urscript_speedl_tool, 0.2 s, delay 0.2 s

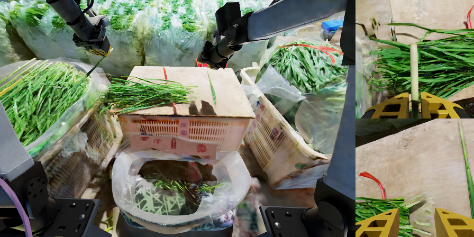R 113 251 596, -29 64 71, 91 42 -1, 30. L -268 198 553, 19 88 43, 97 -12 -19, 7. Camera 404, 0 69 72, 100 0 0

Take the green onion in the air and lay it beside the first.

speedl(in_tool([-0.035, -0.083, -0.070, 0.06, 0.03, 0.03]), a=5) # right
rq_move(172) # right
speedl(in_tool([0.017, 0.106, 0.014, -0.11, 0.02, -0.07]), a=5) # left
rq_move(241) # left
